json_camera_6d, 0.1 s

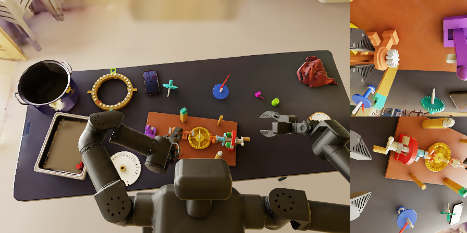R 415 35 1244, -42 1 91, -1 -100 1, 59. L 24 82 1334, 36 -33 87, 8 -92 -38, 23. Camera 1351, -2 -39 -92
{"right": {"position": [0.415, 0.035, 1.244], "rotation": [-0.906, 0.002, -0.424, -0.006, -1.000, 0.008], "gripper": 0.059}, "left": {"position": [0.024, 0.082, 1.334], "rotation": [-0.928, -0.213, 0.306, 0.085, -0.920, -0.383], "gripper": 0.023}}

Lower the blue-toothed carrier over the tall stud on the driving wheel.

{"right": {"position": [0.415, 0.035, 1.244], "rotation": [-0.906, 0.001, -0.422, -0.005, -1.000, 0.009], "gripper": 0.059}, "left": {"position": [0.017, 0.085, 1.312], "rotation": [-0.927, -0.213, 0.307, 0.084, -0.919, -0.385], "gripper": 0.023}}
